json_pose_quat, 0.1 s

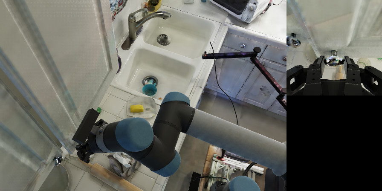R 589 92 519, 64 -4 -77, -6 -100 0, 32. Camera 327 313 1263, 15 -50 -85, -96 -29 0
{"arm": {"position": [0.589, 0.092, 0.519], "rotation": [0.011, 0.939, -0.028, 0.342], "gripper": 0.032}}

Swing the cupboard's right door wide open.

{"arm": {"position": [0.564, 0.090, 0.519], "rotation": [-0.001, 0.940, 0.007, 0.342], "gripper": 0.000}}
